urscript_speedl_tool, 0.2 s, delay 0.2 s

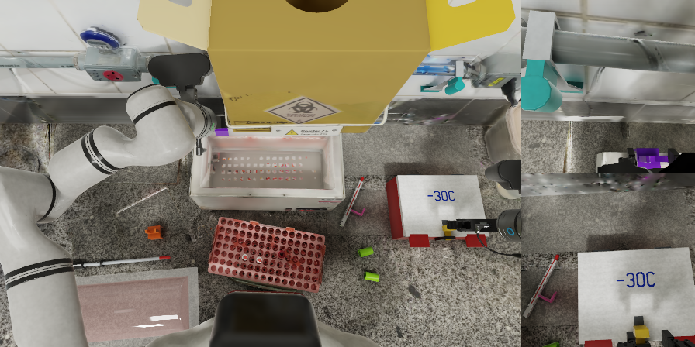R 433 700 96, 0 99 15, 100 0 0, 37. L -89 656 314, 11 90 42, 99 -12 -1, 45. Camera 845, 0 96 29, 100 0 0

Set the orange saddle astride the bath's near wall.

speedl(in_tool([0.000, 0.000, 0.000, 0.00, 0.00, 0.00]), a=5) # right
rq_move(107) # right
speedl(in_tool([0.001, 0.000, -0.009, 0.00, 0.00, 0.00]), a=5) # left
rq_move(64) # left
